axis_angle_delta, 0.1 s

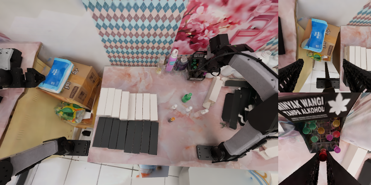R 454 -349 114, 31 -5 -95, -15 -99 0, 15. L 274 445 314, 49 1 -87, 1 -100 0, 94. Camera 67 -3 705, 36 3 -93, 3 -100 -2

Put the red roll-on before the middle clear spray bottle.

right position: -0.1 0.1 3.0; rotation: 0.16 -0.98 0.13 1.1; gripper: 0.6
left position: 0.0 0.0 0.0; rotation: -0.75 -0.36 -0.56 0.1
